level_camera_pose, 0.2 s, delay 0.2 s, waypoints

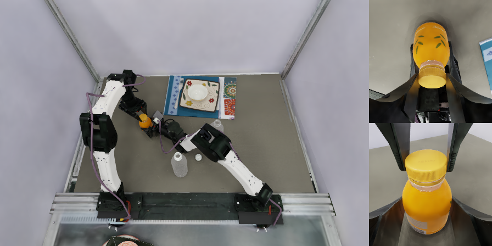R -238 917 529, -87 -8 48, 49 -1 87, 63. L -251 853 537, 2 100 2, 56 -3 83, 39. Camera 964, -4 87 50, 100 4 0
R440729382413492548549499587063 L437713384502600502556497583039

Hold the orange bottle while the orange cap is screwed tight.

R441729382413492548548499587058 L438717385500600498585501552032
